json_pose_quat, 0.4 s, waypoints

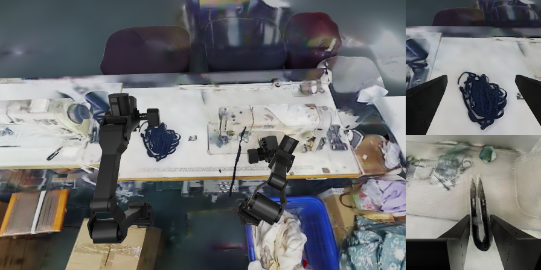R 285 -314 47, 63 7 -78, 12 -99 1, 21. L 349 209 281, 74 1 -67, 2 -100 0, 86. Camera -118 -40 973, 47 1 -88, -2 -100 -2
{"right": {"position": [0.285, -0.314, 0.047], "rotation": [0.017, -0.941, -0.056, -0.334], "gripper": 0.021}, "left": {"position": [0.349, 0.209, 0.281], "rotation": [0.002, -0.914, -0.009, -0.406], "gripper": 0.086}}

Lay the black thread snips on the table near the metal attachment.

{"right": {"position": [0.213, -0.280, 0.111], "rotation": [-0.008, -0.943, 0.005, -0.332], "gripper": 0.000}, "left": {"rotation": [0.003, -0.914, -0.009, -0.407]}}
